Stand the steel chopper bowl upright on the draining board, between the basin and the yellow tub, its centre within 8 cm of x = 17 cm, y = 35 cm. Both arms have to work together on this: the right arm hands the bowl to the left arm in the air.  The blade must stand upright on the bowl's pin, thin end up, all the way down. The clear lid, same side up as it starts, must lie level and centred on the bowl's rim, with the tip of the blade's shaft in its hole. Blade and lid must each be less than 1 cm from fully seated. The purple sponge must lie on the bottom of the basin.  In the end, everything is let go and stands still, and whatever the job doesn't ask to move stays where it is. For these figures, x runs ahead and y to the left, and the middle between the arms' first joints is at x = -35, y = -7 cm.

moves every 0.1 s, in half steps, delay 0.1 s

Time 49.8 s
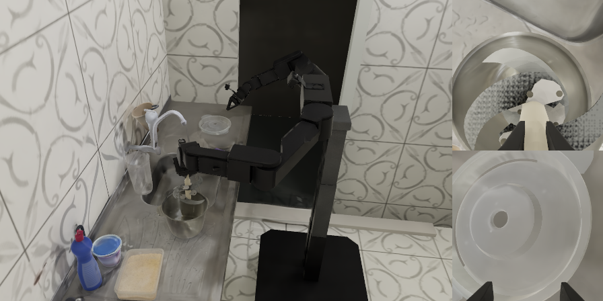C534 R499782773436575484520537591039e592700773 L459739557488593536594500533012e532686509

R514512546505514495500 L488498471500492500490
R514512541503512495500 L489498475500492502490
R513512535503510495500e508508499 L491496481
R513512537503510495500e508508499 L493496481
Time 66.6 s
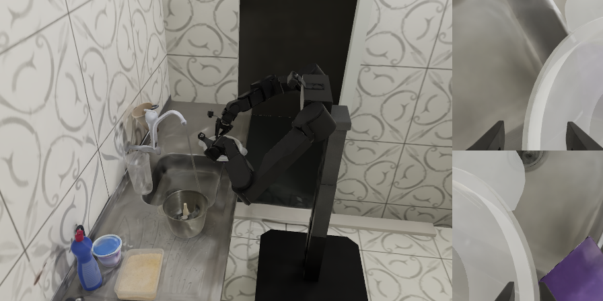C534 R485773678453577457471533590014e556727756 L478772642467571562559464572036e514731539

hold
L502500500500500502463
L500500500500500502463
L502502500500500500476
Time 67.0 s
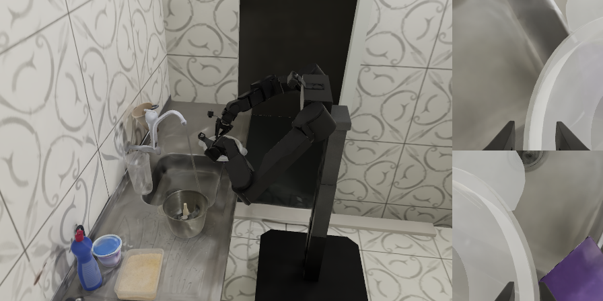C534 R485773678453577457471533590014e556727756 L478772642467571562560465572011e514731539

L502502498500500500490
L502500500500500500490
L500500498500500500490
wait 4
R498500502500500500540
R500500502500500500540
R500500502500502500540
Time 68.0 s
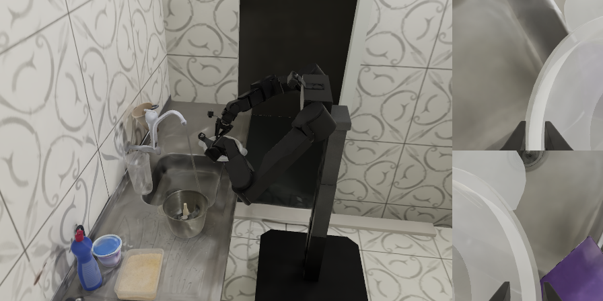C534 R485773678453577457471533590039e556727756 L478773642467571562560465572011e514731539

R500502502500500500540
R516478512500500500540 L498496500
R528456526500500498534 L498496500
R528450526500500502517
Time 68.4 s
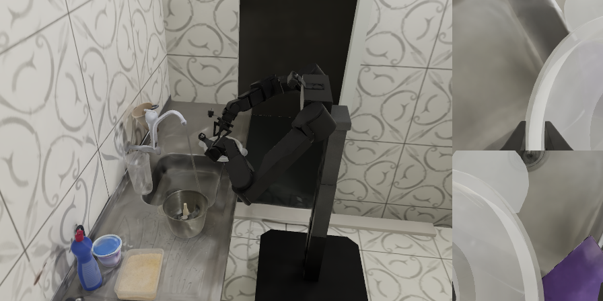C534 R487770679454577456471534590095e558725758 L478773642467571562560465572011e514731539

R522452531506490503506
R522448525511476505500
R506458527513470508500 L507492477500496498490
R495484523515470506500 L518486453500492498490
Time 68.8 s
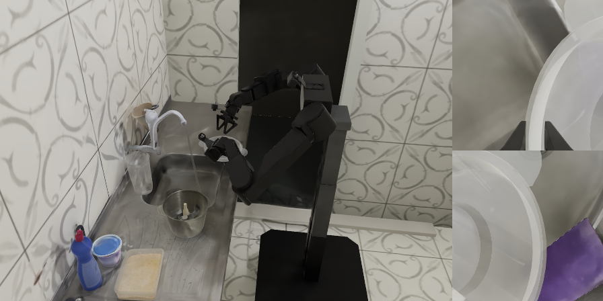C534 R492762682459578453457529585100e561719762 L479772642467571562560465572011e515731537

R488506518519470503500 L523480430501490496490
R477508523519472503500 L522478422501488496490
R475502522517472504500 L516474427502488498490
R474504520517472506500 L517472431504490497490
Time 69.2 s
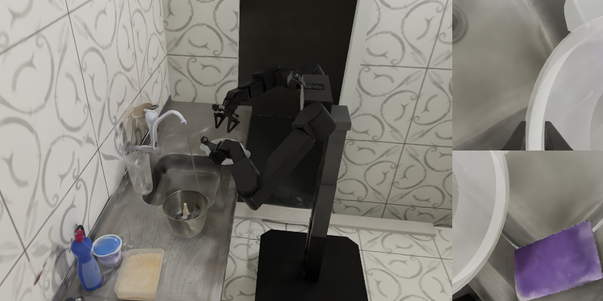C534 R492763683469583453436519574100e560715762 L483769628465572559553463576011e521728528

R476504513517472506500 L510474428504490497490
R477504511517472504500 L504476423502488498490e556484440
R475502511517470504500 L497474422502488500490e555482444
R474502514517470506500 L496474426502488500490
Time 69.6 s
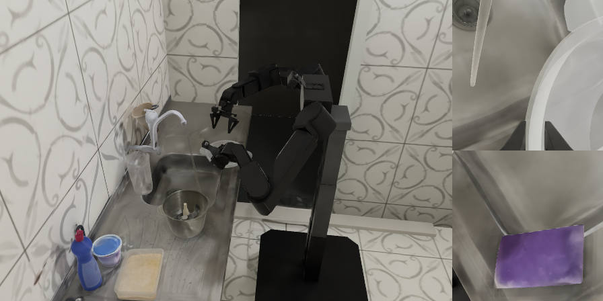C534 R491765684478587455419509557100e555713761 L484765615462572558547461579011e530724517

R474502516517472506500e472494484 L491476420502488498490
R476502513517472504500e470494484 L485474423502488498490
R475500509515470504500 L483478420500486498490
R471496512515470506500 L481476422500486498490
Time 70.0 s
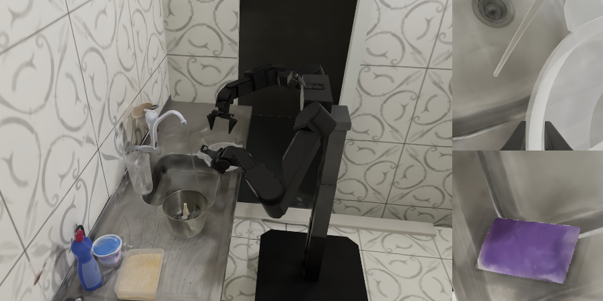C534 R489766684486591460407502536100e550711758 L483761602460572557541458581010e539718508

R474498514515470506500 L479480418500486498490
R477502511513470504500 L474482417502486500490
R475500511510470503500 L470486411500484498490e549472471
R475500511508468501500 L465488410500482498490e545474476
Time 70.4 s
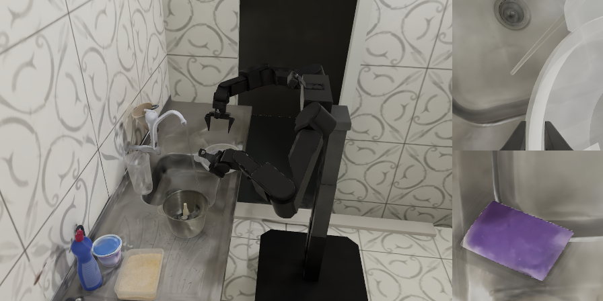C534 R488767685494593465401497511100e544709754 L481757588458572555535457583010e547711502

R473500512506468501500 L464488416502482498490
R473500512504470501500 L462490412500484498490
R475500511502470500500 L459492411500484498490
R475498511502468500500 L457496411500482498490
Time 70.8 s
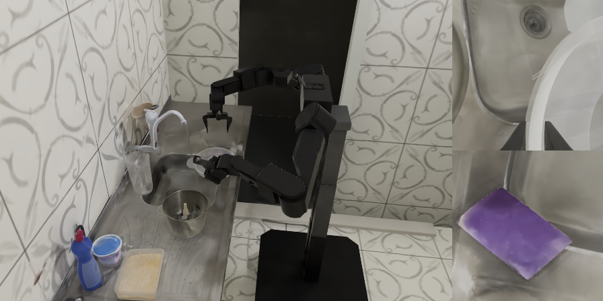C534 R486769686504594467402498483100e537709748 L475754576454571554528454584010e553706499

R471494508500470500500 L458498413502484498490
R470490504498470500500 L458496413502484498490
R472494504498470500500 L457496409500482498490
R478500501496470499500 L459494409502482498490
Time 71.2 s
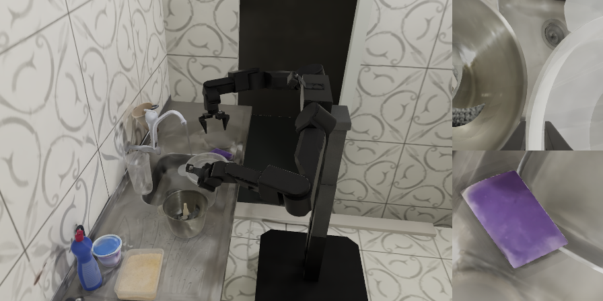C534 R483770687512594468409498459100e531707742 L469754563451571551521453585010e556704497

R489490508502462500500e462408471 L459494411502484498490
R487474494500456502500e460394461 L459494409500482498490
R499488490506454499500 L457492409502482498490
R500502500508458499500 L460490413502484500490e506508499
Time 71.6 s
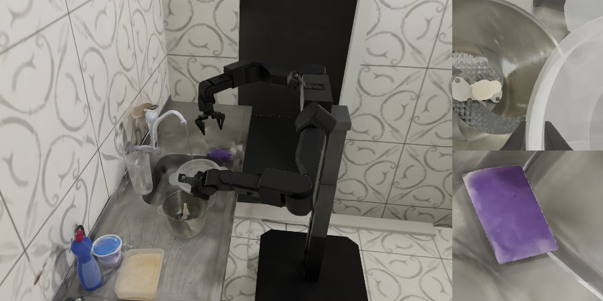C534 R480770688521594472422498437100e525694736 L463755550450571549514451586010e557702497

R503502506504476499500 L467486434500486502490e504508499
R499498508504480499500 L473498447502488502490
R496494503500476500500e486460472 L480512458502492498490
R493494505504476501500e485460468 L476514455502490498490
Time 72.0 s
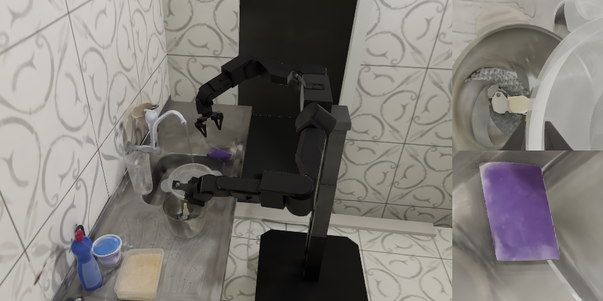C534 R480772688526593476434499424100e521687730 L458753539447571546508450586010e557703497

R493490505504486501500 L480508468504494499490
R491494507504488501500 L486512484502496500490
R493494507502488500500 L486516490
R489492506502490502500 L489520493
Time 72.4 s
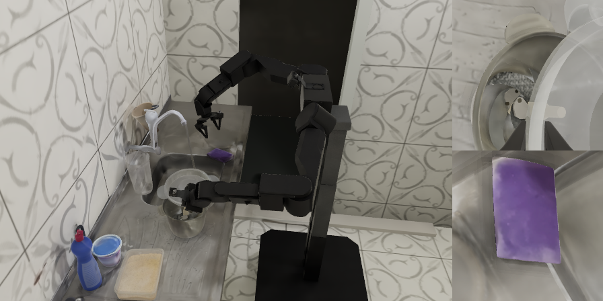C534 R481772688531593479443501418100e519684726 L456755535446571545506450586010e557704497

R485488508503492504500 L491520493
R485490510503492504500 L493520491502496500490
R485490508503492504500 L495524491
R487490508503494504500e500500500 L495524493
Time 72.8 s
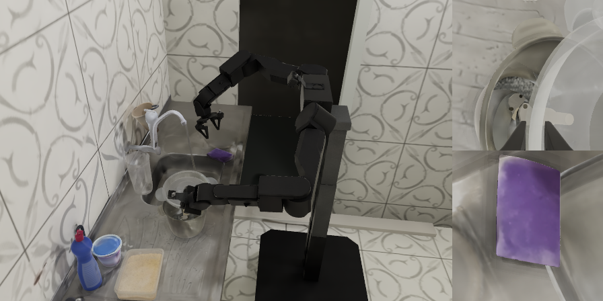C534 R480772688532593481449500414100e518683725 L455758534445570545505449586010e556706498

R487490508503496504500e503504504 L495520495
R492492501 L495514497
R497498506 L497512496
R499500508 L498510498
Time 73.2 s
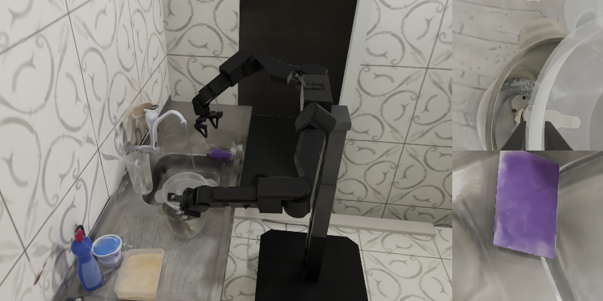C534 R478770688530594483452500412100e518683724 L454759533445570545505449586010e555706498

R499500508 L498510498
R499500506 L498510500
R499500506 L498510500
R499500506 L498506500
R499500504
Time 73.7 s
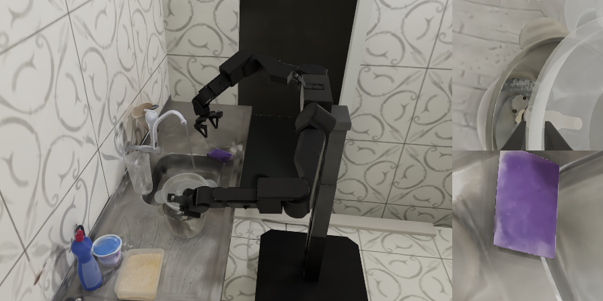C534 R478770688530594483452500413100e518683725 L454760533445570545505449586010e555707498

R501502504
R501500504
hold
hold
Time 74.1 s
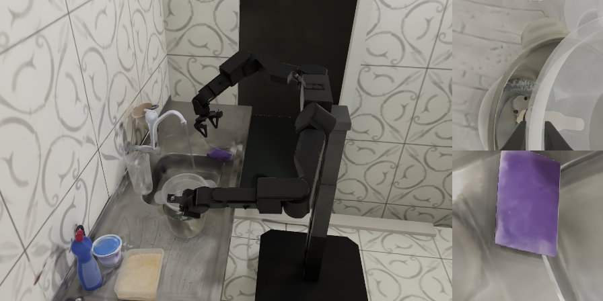C534 R478770689530594483451500413100e518683725 L454760533445570545504449586010e555707498

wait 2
R507514495 L502510498504498499490
R513528492500502500500 L503520495508496501490
R522542485500504498500 L505532495508494499490
R528546482497504496500 L506534497506496497490
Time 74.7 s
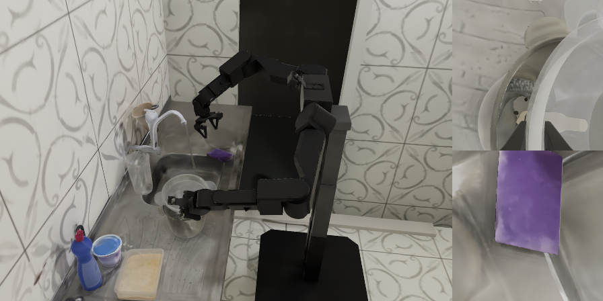C534 R479775689528595484449501414100e518686725 L455764532444569545503447585010e555708498

R529544478 L502528502
R531542476495500497500 L502528502
R531542476497502496500 L502518500
R531542476 L502508500
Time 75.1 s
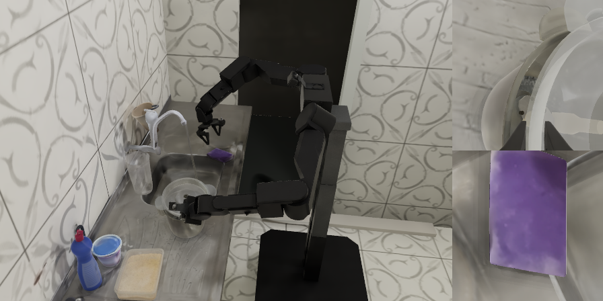C534 R482783687528595483446501416100e518693726 L455768533444568546502445583010e555710499

R529542476495500497500 L501500490
R529540476 L500500482
R529542476 L498502474496498501490
R527542476497500496500 L499502476492498499490
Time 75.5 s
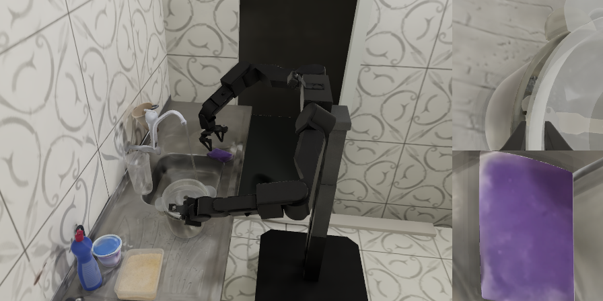C534 R486792685528595483445501417100e519699726 L454768530443568546502445584010e555710499

R519526479 L500498488
R515522480 L501496492488500502490
R510520483 L499494492482500502490
R513526480 L502492498482500502490
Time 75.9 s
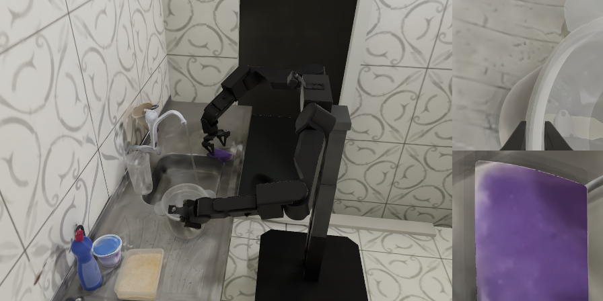C534 R488797684528594483444502417100e519704727 L454770528444572540502452588010e554710499

R512520482 L500486502488502502490
R505514481 L502486500490502501490
R501510480 L499486494488500504490
R503514479 L501488496488500502490
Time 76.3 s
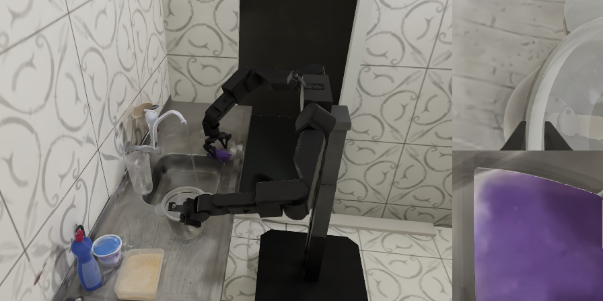C534 R490800684529594483444502417100e519706726 L454770530443574535502459591010e554710499

R507518479 L503490494488500502490
R505516479 L503490494488502502490
R503514481 L507494493488502500490
R501508480 L507498493492500499490
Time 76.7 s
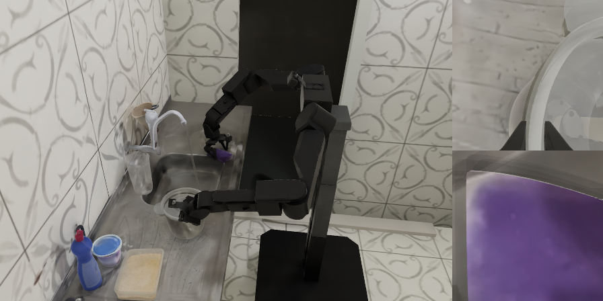C534 R491803684529594483444502417100e519708726 L453769530442575531503465593010e554709499

R502504482 L509500491
R500500482 L509502491
R500500482 L509502491
R502500482 L509500491
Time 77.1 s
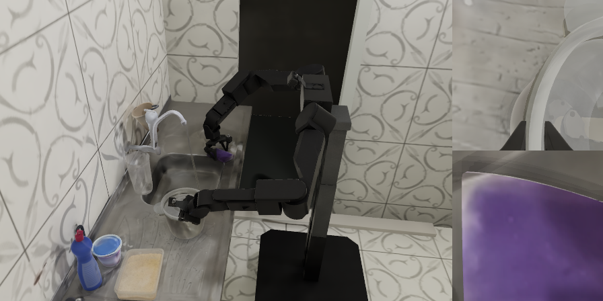C534 R491803683529594483444502417100e519709726 L453769530442576530503465594010e554709499

R500500484 L505500491
R502500486 L503502495
R501502492 L503502495
R501500496 L501500496
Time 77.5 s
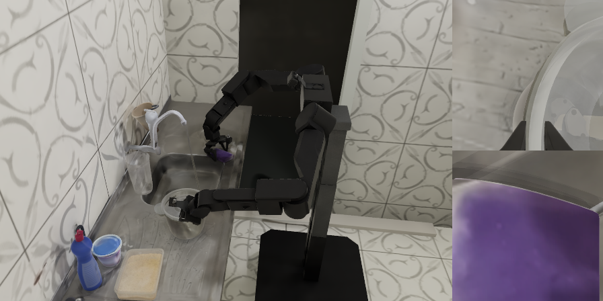C534 R491803681529594482445501417100e519709725 L454768529442576529503466594010e554708499

R500500498
hold
hold
R500500500500500500460 L502500500500500500528
R500500500500500500460 L500500498500500500528
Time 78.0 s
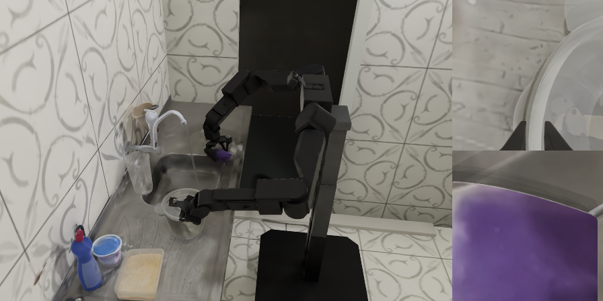C534 R491803681529594482445501417087e519709725 L454769529442577529503467594013e554708499

R500500500500500500466 L500498500500500500523
R500500500500500500486 L496496503500500502505
R500500500500500500493 L497496505
R500500500500500500493 L496496503
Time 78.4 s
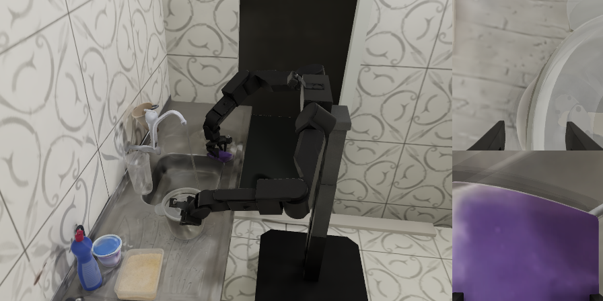C534 R491803681530594482445501417060e519709725 L455769528443577528503468595036e554708499

R496470499500504500493 L498496502
R493440495500508502490
R489442495
R472452488499514506504
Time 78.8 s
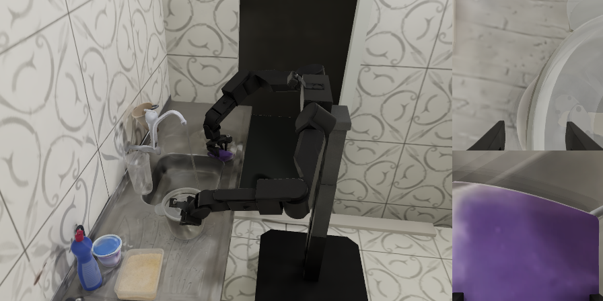C534 R491798679530593480442501419059e519708725 L455769528443577528503468595036e554708499

R462470487503530504500
R455484478501538504500
R456500474500540502500
R463508469500538500500e498536482
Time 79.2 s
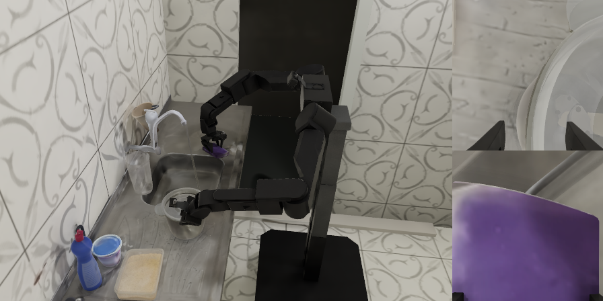C534 R483794675522595477425501434059e519710725 L455769528443577528503467595036e554708499

R460504471500540502500e497530480
R453498482505540503500
R457502482502540502500
R462508477500540500500
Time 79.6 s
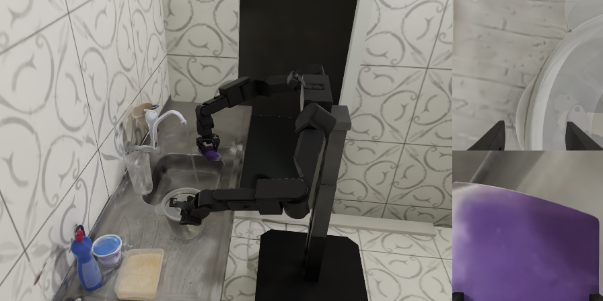C534 R475794669512596473410500457059e519717721 L455769529443577528503467595036e554708499

R464506475500538500500e493510479
R461504479502538500500e489496481
R461506493510536501500
R451494482505538503500
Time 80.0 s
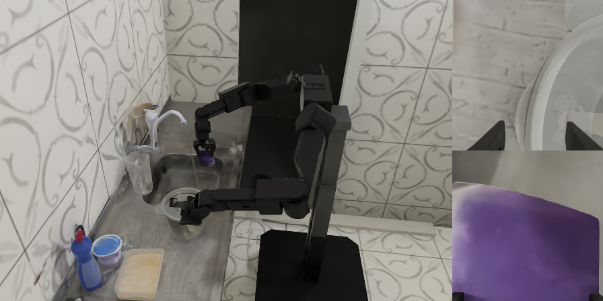C534 R469796663506596471401501484059e519721718 L455769529443577528503467595036e554708499

R459496477503536504500
R464502475502536502500
R472510476500536500500
R477518479500536500500
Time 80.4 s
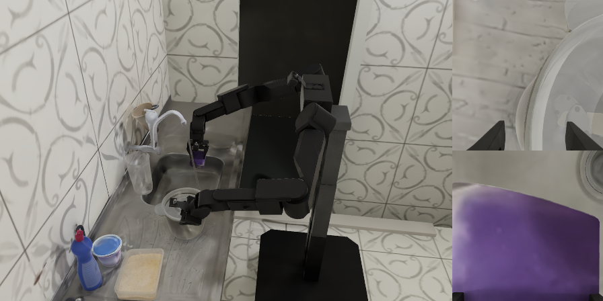C534 R460795659495596473401498512059e518724715 L455769529443577528503467595036e554708499

R481520482498536500500
R490528487496534501500
R496534488494532501500
R505542489492532501500
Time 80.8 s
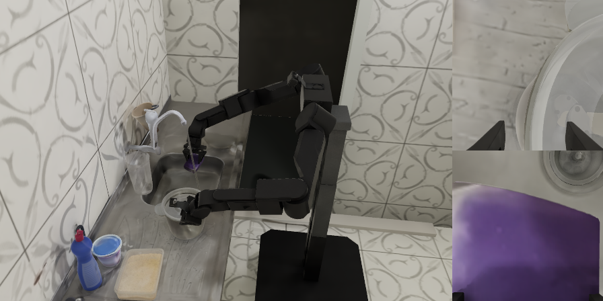C534 R456801658487596474408498539059e520730713 L455769529443577528503467595036e554708499

R506544487490532501500
R509554489492526501500
R507560493494522503500
R503538494498510502500
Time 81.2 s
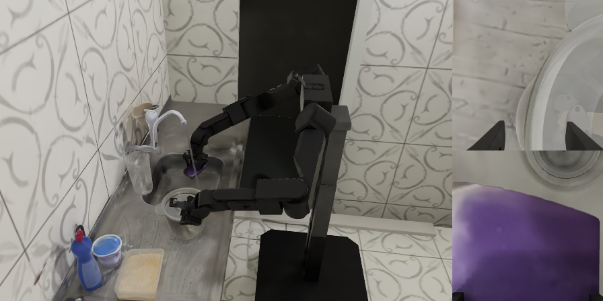C534 R456811656480594472419500558059e524737712 L455769529443577528503467595036e554708499

R504538499500504500500
R495536507
R499544508502504500500
R505534507
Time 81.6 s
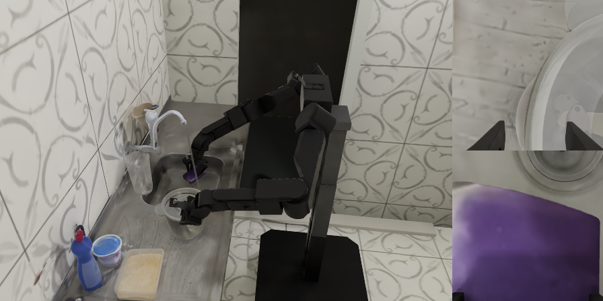C534 R455817655478593470421501561059e525740709 L455769529443577528503467595036e554708499

R507532507
R501526506
R501524504
R503522504
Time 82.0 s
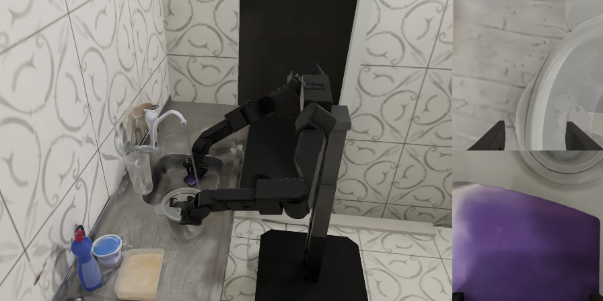C534 R456822655478593470421501562059e524741706 L455769529443577528503467595036e554708499

R503520506
R503520508
R503522506
R503520506
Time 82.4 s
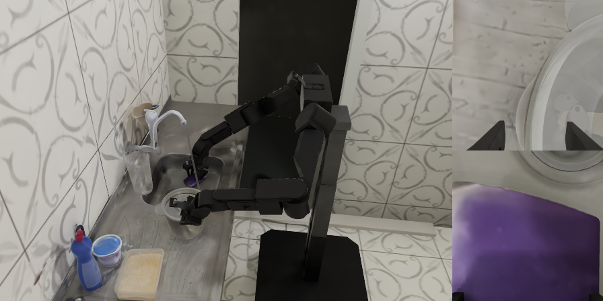C534 R456825655478593470421501562059e524742704 L455769529443577528503467595036e554708499

R503512506
R503506506
R503504506
R503504504
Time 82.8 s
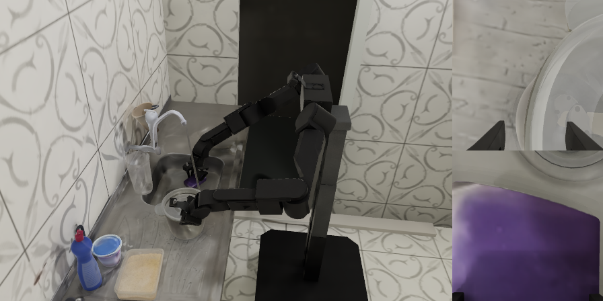C534 R456826655478593471422501562059e523742703 L455769529443577528503467595036e554708499

R503504504
hold
hold
hold
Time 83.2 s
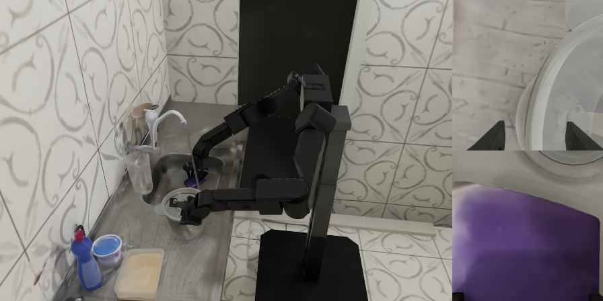C534 R456827656478593472421500561059e523742703 L455769529443577528503467595036e554708498

hold
R500500502500500500532 L506492497
R500500500500500500532 L513482494
R500500502500500500522 L520470487
L520462483
